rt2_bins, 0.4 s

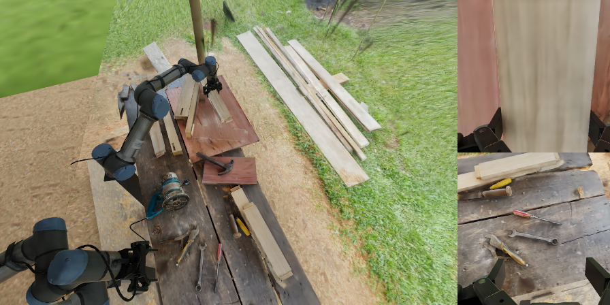R 377 -367 431, 46 -1 -89, 1 -100 2, 87. L 708 790 101, 0 -1 -100, -97 -24 1, 84. Camera 621 -463 1279, 9 52 -85, 99 -17 0

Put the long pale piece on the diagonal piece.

0 128 128 128 128 128 128 1 83 104 179 128 128 128 127
